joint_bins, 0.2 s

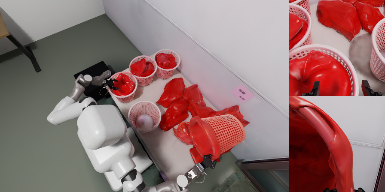R joints -20 20 22 -103 12 -13 10, 477 -426 611, 98 -4 17, -7 -98 19, 8. L joints 58 24 -57 -121 -25 21 -56, 259 445 525, 75 -30 -60, -39 -92 -3, 70. Camera 77 -215 1576, 26 37 -89, 81 -58 0

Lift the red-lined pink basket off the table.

165 126 88 136 136 156 99 0 128 128 128 128 128 128 128 255
